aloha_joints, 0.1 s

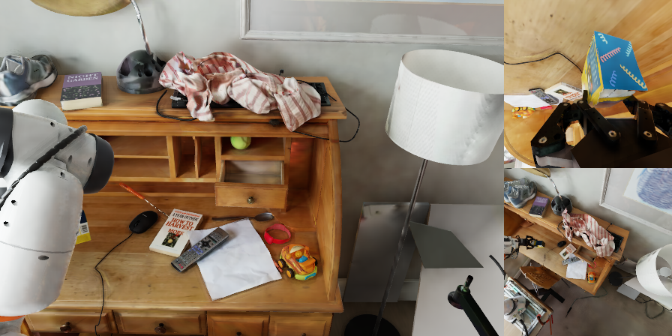R joints -17 40 58 -122 -94 106 146, 552 234 135, 56 -46 -69, 72 69 13, 63. Camera -282 -397 983, 81 9 -58, 12 -99 1
[-0.292, 0.692, 1.020, -2.131, -1.642, 1.847, 2.547, 0.71]

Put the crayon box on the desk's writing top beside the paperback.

[-0.198, 0.820, 0.925, -2.058, -1.730, 1.812, 2.589, 0.27]
